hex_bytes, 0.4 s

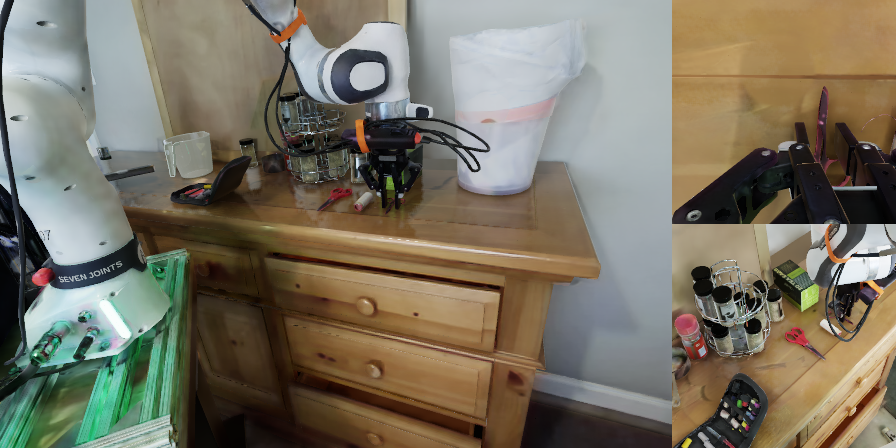R 90 321 734, 0 100 0, -92 0 40, 25. Camera 335, -4 44 90, 100 10 0

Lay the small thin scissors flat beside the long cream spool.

7FD80045780280A7FC436
